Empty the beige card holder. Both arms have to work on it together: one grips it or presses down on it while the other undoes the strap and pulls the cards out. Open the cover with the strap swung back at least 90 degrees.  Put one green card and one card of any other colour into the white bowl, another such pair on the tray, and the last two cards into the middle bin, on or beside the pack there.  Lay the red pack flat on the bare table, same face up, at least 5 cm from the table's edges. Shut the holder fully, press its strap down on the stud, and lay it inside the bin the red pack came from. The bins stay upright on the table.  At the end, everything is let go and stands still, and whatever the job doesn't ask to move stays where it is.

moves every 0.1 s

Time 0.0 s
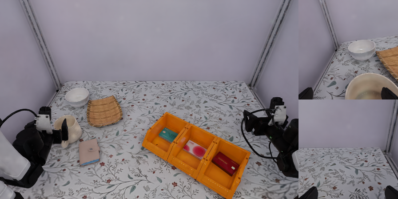C540 R602629384489508599599505511090 L401634382487510599597521511090

R495501494494496496500 L507501495493498497500
R490502488488493493500 L515502491487496494500
R486502483483489489500 L521502487482495492500
R484505481480488487500 L520507487477492490500
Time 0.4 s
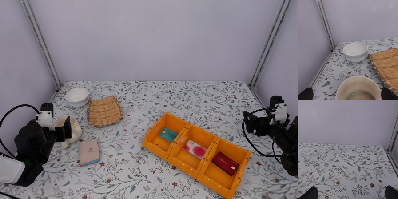C540 R599626381484514598599500516090 L407628380489514598598515509090

R484516482475487486500 L514525484469490492500
R484525480471487486500 L512536480464489493500
R483526478470486486500 L511535477465488494500
R482524475471485486500 L511529475467488493500
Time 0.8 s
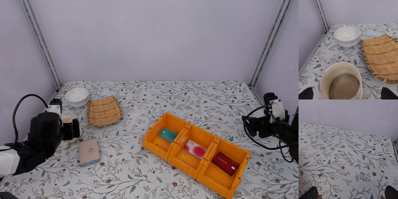C540 R596627377477536590596492527090 L415632377487540591599509510090

R481520474472485486500 L510523474469488493500
R479518472473484485500 L510520474470487493500
R479515471474484485500 L510520473470488493500
R481513471475485485500 L511518473471488493500
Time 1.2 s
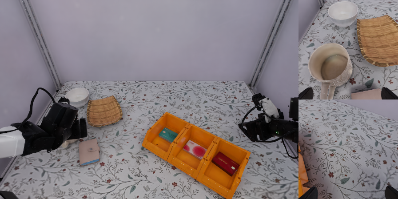C540 R590630371471559575590489543090 L422634373484563576599505516090

R484512471476486485500 L512515472472489492500
R486513471475487485500 L515513471472489492500
R487513470475487484495 L517513471472490491500
R488511470475487484495 L517513471472490491500
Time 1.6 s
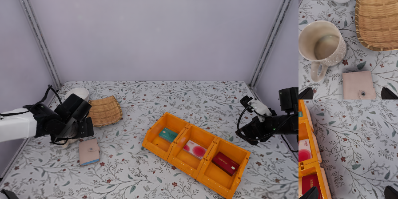C540 R584632365470577557581490557087 L428636368485580558597502523090

R488509470476487484500 L513518473472491491500
R490508471477487484500 L510522475473491491500
R495507476482491488500 L505518480479493493500
R496506477483491489500 L502512484486495496500
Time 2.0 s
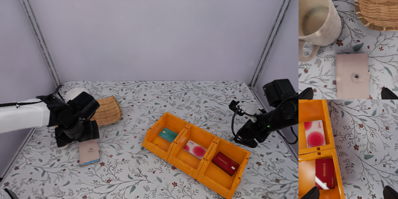C540 R580633359474589537573493568086 L433642363488592538596501528090

R497505478485492489500 L498504490492496498500
R495502481485491490500 L496499495495496499500
R497501485489493492500 L496498497497497499500
R499500486490495493500 L496498498497497500500
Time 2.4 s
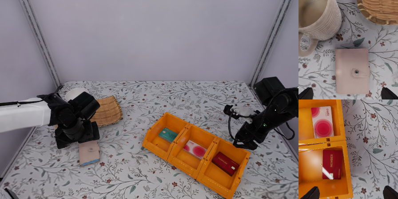C540 R578634355479595524568496573086 L433643362490593535596500529090

R499501486491495493500 L495499498498498500500
R496500487491494493500 L496500499
R496499488491493493500 L498501499
R497499487490493493500
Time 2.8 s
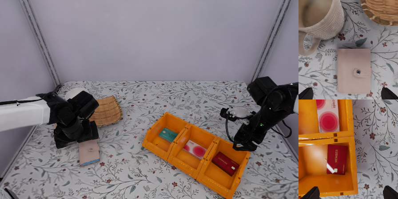C540 R576635353482597517564499577086 L432642361489594533595500531090

R499499489492495494500
R500499491494497495500
R502499493496498497500
R502498495497498498500
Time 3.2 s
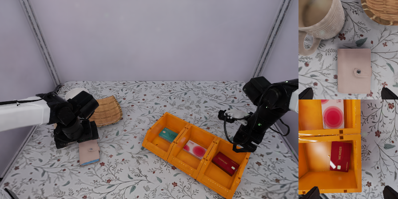C540 R575635351484598512562501578086 L432642361489594533595500531090

R502497496498498498500
R501497497
R501498497
R501499498
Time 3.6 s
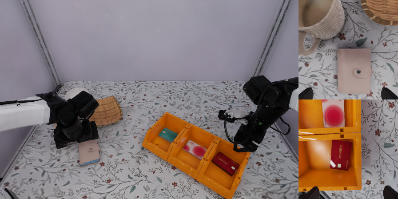C540 R576634351485598511561501579086 L432642361489594533595500531090

R500501498
hold
hold
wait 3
R503506514 L502509497
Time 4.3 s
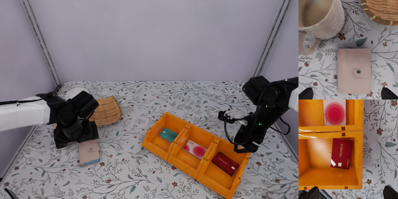C540 R576634350486599509561501580086 L432642361489594533595500531090

R506513527 L506517496
R506513528 L506518496
R508515536503499501500 L508521497
R508514540505499501500 L510522500
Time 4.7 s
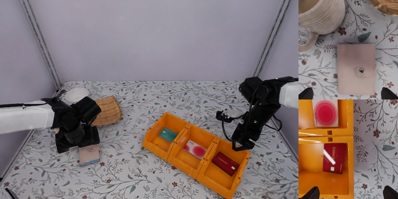C540 R578640356487599506560503580086 L433648359488594531595503530090

R506510536505499502500 L509518501503498499500
R504507526504499502500 L511521501503498499500
R502501514504499502500 L512522501503498499500
R501507510504500502500 L509518502503498499500
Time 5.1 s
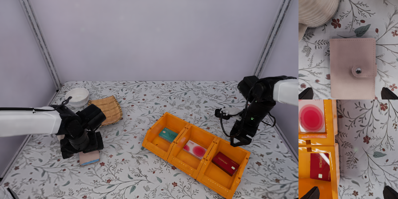C540 R579643362488599507558502581086 L435654357488595530595503530090

R501519509503501502500 L505511503503498499500
R501530507503501502500 L502503506504498499500
R502539503 L502500505504499499500
R503539503 L500500504504499500500
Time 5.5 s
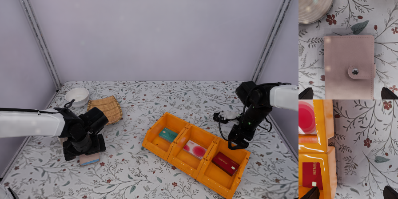C540 R579650363487599507558501581086 L437656357488595531595502530090

R502532506502501502500 L500500503503499500500
R502523507503502502500 L499500503
R502520506503502502500 L500499503
R502518504502502502500 L500499502
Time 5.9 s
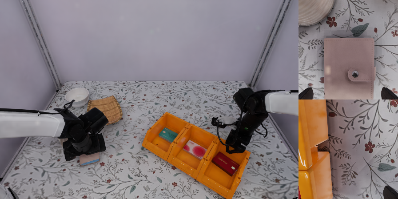C540 R579656364487599509558500582086 L437656358488594532595501531090

R503518502
R503516501
R503514500
R503514500
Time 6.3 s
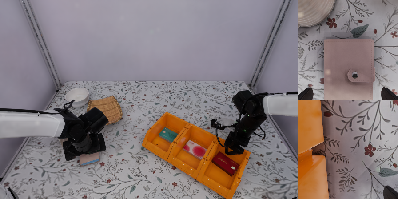C540 R579660365487599509558500581086 L437656358488594533595501532090

R503515499
R503516498
R503513498
R503509498
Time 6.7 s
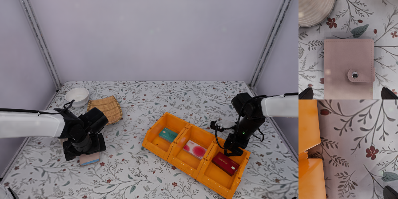C540 R579662365487599509558500581086 L437656358488594533595501532090

R503507498
R503506498
R503506497
R503507497
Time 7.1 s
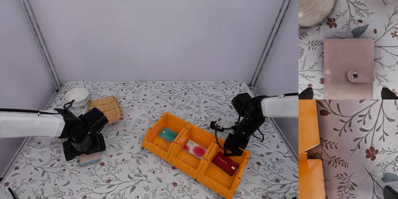C540 R579663365487599509558500581086 L437656358488594533595501532090

R503506498
R502503500
R502502501
R502501502
